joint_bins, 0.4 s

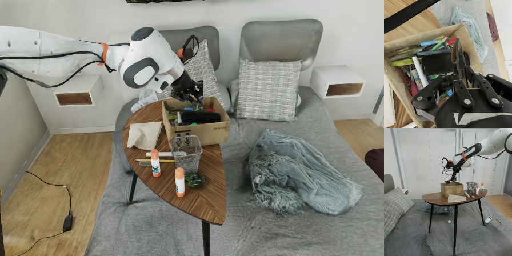R joints 4 46 -2 -68 6 146 126, 890 39 155, 56 6 -82, 68 -60 42, 24. Camera 462 -728 652, 38 72 -58, 88 -47 0

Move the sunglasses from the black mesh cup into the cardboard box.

132 139 125 133 132 140 143 0
